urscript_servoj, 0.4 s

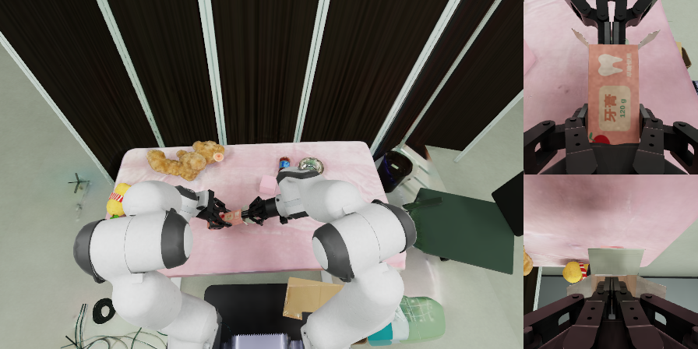R joints 22 7 -2 -144 90 122 -12, 393 76 165, -6 88 -47, -100 -7 -1, 1. L joints -16 -1 22 -153 -64 125 99, 387 147 134, 3 -74 -67, -100 -5 0, 44. Camera -116 16 1197, 57 0 -82, 3 -100 2
servoj([0.3886, 0.1205, -0.0366, -2.5073, 1.5645, 2.1276, -0.2144]) # right
rq_move(251) # right
servoj([-0.2755, -0.0210, 0.3766, -2.6669, -1.1188, 2.1898, 1.7362]) # left
rq_move(124) # left

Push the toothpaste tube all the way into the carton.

servoj([0.3945, 0.1159, -0.0189, -2.5062, 1.5770, 2.1507, -0.1969]) # right
rq_move(254) # right
servoj([-0.2726, -0.0249, 0.3769, -2.6703, -1.1192, 2.1931, 1.7332]) # left
rq_move(245) # left
